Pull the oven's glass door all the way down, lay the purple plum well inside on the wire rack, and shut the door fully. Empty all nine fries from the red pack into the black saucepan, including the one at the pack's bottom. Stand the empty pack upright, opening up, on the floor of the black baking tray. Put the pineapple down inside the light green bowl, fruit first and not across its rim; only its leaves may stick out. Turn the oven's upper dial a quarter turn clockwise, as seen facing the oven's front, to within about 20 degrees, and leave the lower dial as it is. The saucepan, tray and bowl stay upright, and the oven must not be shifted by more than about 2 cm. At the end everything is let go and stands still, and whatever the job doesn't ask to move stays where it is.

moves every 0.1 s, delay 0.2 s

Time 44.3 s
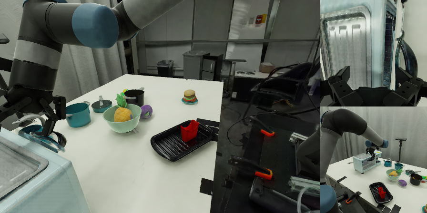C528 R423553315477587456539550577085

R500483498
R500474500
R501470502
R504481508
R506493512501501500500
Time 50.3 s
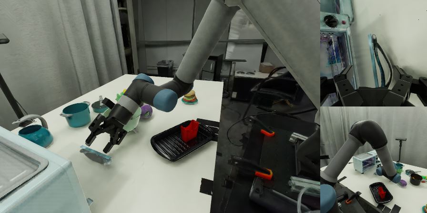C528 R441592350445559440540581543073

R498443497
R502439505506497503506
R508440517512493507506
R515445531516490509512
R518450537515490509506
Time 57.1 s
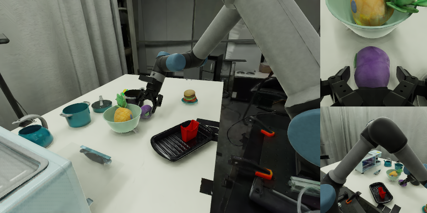C528 R476598424463582457424500565085

R498502496499500500460
R499501497499500500460
R499501498500500500460
R499501497500500500460
R499500498500500500460
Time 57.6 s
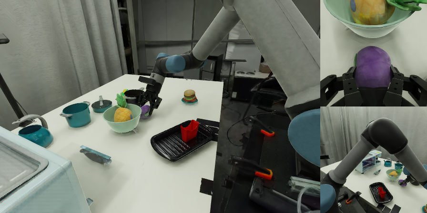C528 R475600423463582456424500565053

R499499498500500500460
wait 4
R500496500
R500493500
R500485500
R500479500
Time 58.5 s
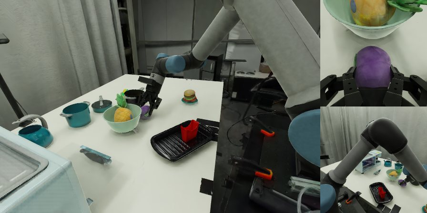C528 R475599422463582456424500565053

R500467501
R500458501
R495448492495497505490
R490443483490494510490
R484444472487493513490
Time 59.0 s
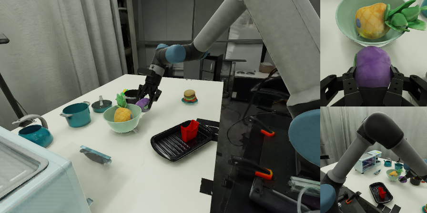C528 R475587422463581455424501565053

R482448467487493513490
R481453461486493512490
R480455460485493512490
R487472475491496507490
R493487491497498503490
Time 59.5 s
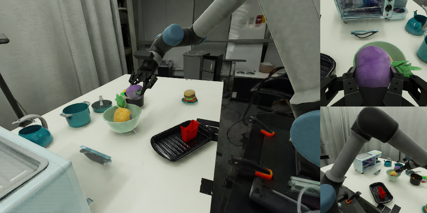C528 R468564407455562435417499556053

R499498501
R499498501
hold
hold
hold
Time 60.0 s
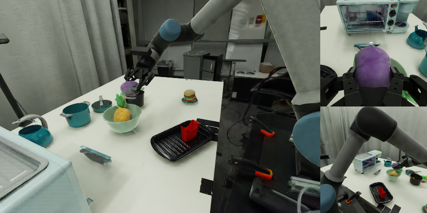C528 R465559402455556431416499554053

hold
R488504487499500502490
R458514450495499505490
R426525399489497508490
R443520418491498505490
R446521397488497505490
R451521375484495506490
R460518391486495505490
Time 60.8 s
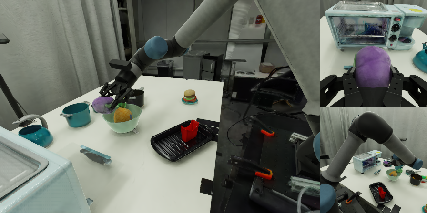C528 R444565374452545425415496552052

R479512409488495503490
R490508436491497501490
R493508447493497501490
R499504487
R502504500
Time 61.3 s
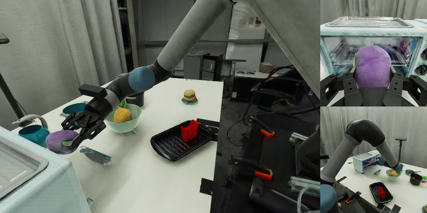C528 R430570331455527415411499546052

R501503500
R501503500
R501503500
R501502500
hold
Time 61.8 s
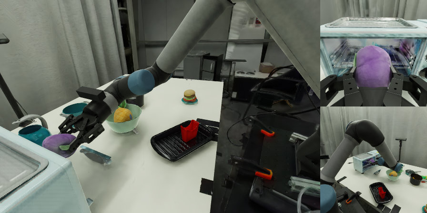C528 R430570329456526414411500546052

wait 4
R497502495
R494504490
R494504488
R494502487
R494500486
R493500483
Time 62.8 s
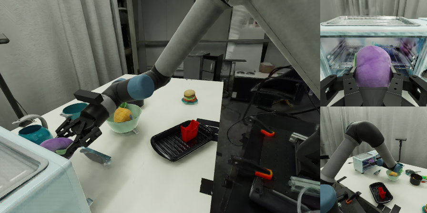C528 R428572326456526414411500546052

R495500488
R495501488
R494500487
R492500483
R494499488
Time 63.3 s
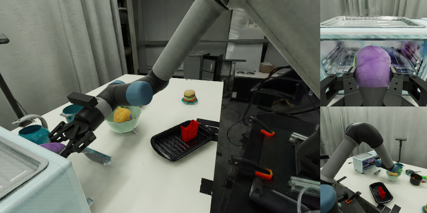C528 R425572321456526414411500546052

R494499488
R494499487
R492499483
R494499488
R494499488
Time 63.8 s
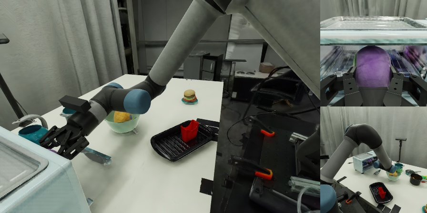C528 R423572316456526414411500546052

R493499487
R491499483
R494499488
R494499488
R494499487
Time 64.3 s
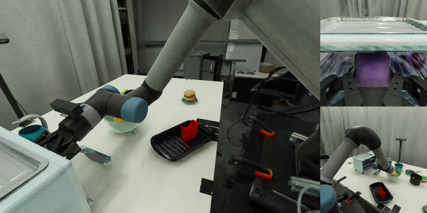C528 R420572310456526414411500546052

R492499483
R494499488
R494501489
R494503490
R493505487
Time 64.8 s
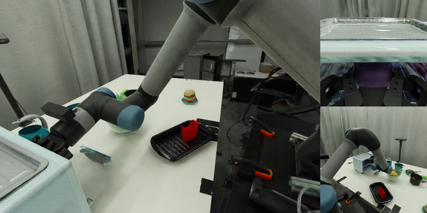C528 R417572305456526414411500546052

R494504487
R495503489
R496502492
R498501496500500500528
R499500497500500500528
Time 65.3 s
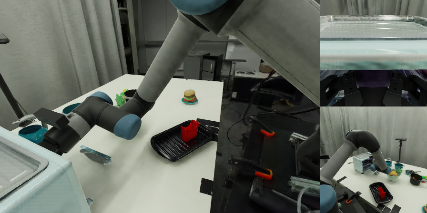C528 R415574301456526414411500546052

R499499498500500500528
R499500498500499501521
R499500498500499501508
hold
hold
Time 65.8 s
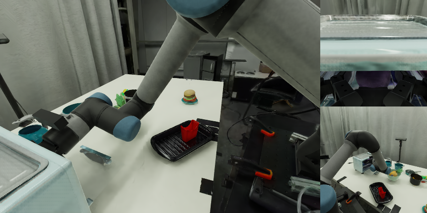C528 R415574300456526414411500546080

hold
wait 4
R503499506
R506499511
R507498515
R507497515
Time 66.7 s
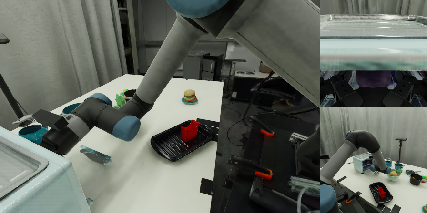C528 R415574301456526414411500545080

R507496516
R507495516
R507495517
R507495517
R508495517
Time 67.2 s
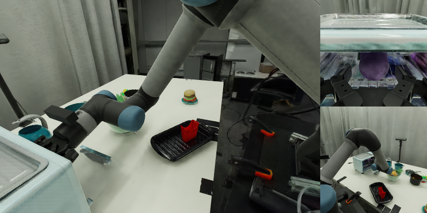C528 R419575307456526414411500545080

R508495516
R508494517
R507495517
R504495511
R504496510
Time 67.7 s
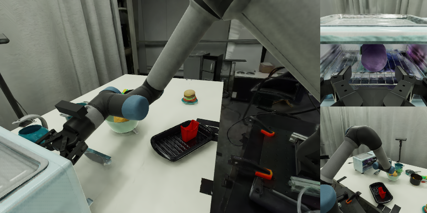C528 R422574314456526414411500545080

R505496511
R506496513
R506496512
R504496508
R508486517501501500505
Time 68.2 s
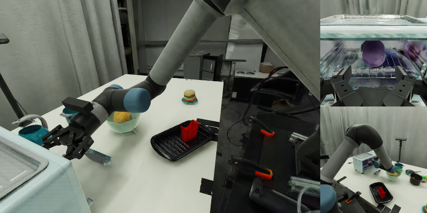C528 R424574318456525414411500545080

R512476526501501500505
R511479523501501500505
R505490510
R501497502
R500497502
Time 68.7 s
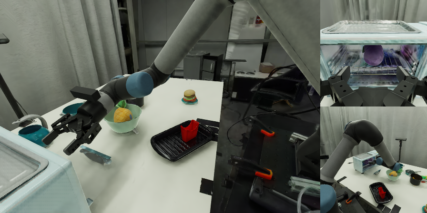C528 R428568325456526414411501546085

R501498501
R501498502
R501498501
R500498501
hold
hold
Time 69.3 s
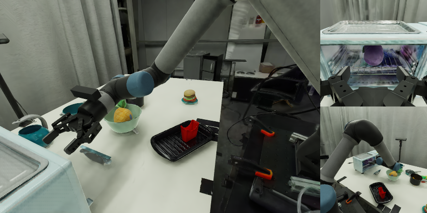C528 R428568325456526414411500546085

hold
R505504504502499500500
R520517513507498499500
R543533524513496497500
R565544532518493494500
R582547535520489493500
R590544533519487493500
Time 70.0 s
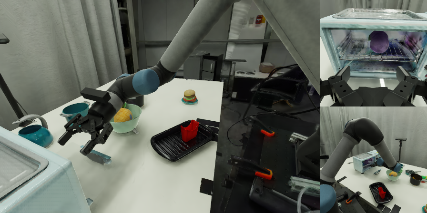C528 R438575331460537416410498543085

R589537527515486493500
R576527519511487494500
R551516512506491496500
R523506505503496498500
R505501501
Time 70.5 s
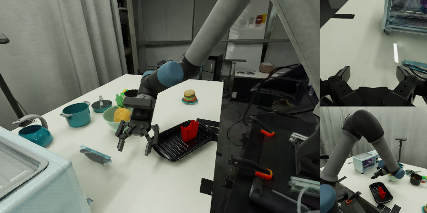C528 R475593343481560422403500523085

hold
hold
hold
R498505497
R497510494
R496514492
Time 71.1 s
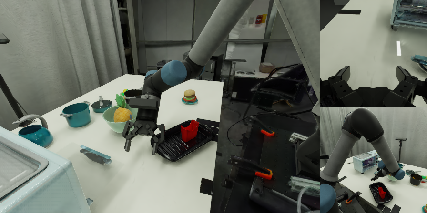C528 R479593344483562423402500521085

R496515491
R496515491
R497515491
R496511488
R495507485
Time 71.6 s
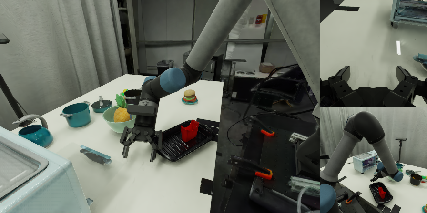C528 R477599341483562423402500521085

R496504488
R496504488
R495504487
R496504488
R498497493
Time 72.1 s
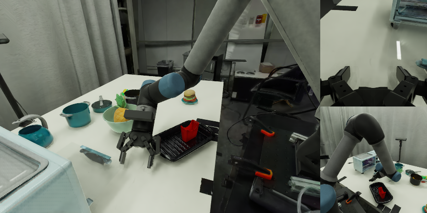C528 R475601337483562423402500521085

R500490497
R499480496
R499474496
R498471494
R497471493
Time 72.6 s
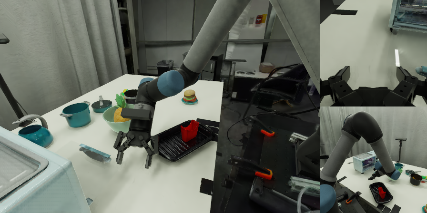C528 R474596334483562423402500521085

R495471490
R494471488
R492473486
R492474485
R491476483
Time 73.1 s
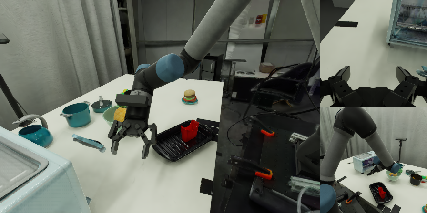C528 R472583331483562423402501522085

R491477483
R490480482
R489481481
R489483480
R488484479
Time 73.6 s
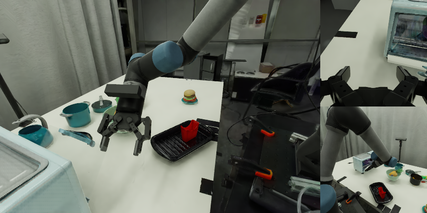C528 R469573324484562423402501521085

R490488482
R490491484
R492492486
R493494489
R493495489
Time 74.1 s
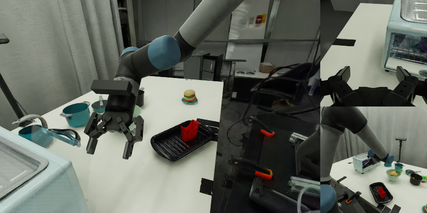C528 R465568316484562423402501521085

R492496488
R491495485
R494497490
R494498489
R493499488
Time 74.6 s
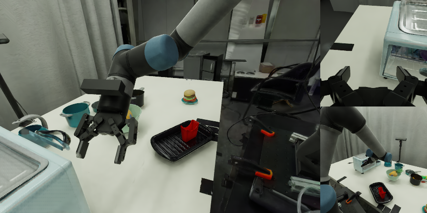C528 R462566310483562423402501521085

R491499484
R493500489
R495500491
R495501492
R496501493
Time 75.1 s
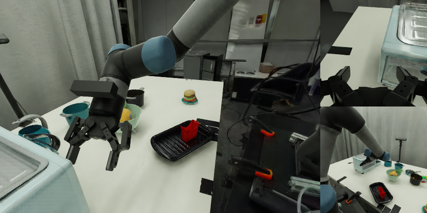C528 R459565305483562423402500521085

R497502496
R503494507
R507486516
R513474528
R515469533
